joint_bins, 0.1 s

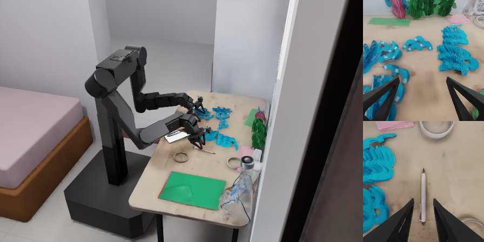R joints -46 9 69 -80 -42 -66 63, 524 -43 38, 50 -4 -86, -9 -100 -1, 41. L joints 1 -5 1 108 5 1 -57, 438 227 53, 78 -1 -63, 0 -100 1, 99. Camera 909 -1467 1216, -28 78 -56, 94 34 0

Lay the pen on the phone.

129 127 127 130 127 130 126 107 128 128 128 128 128 128 128 252
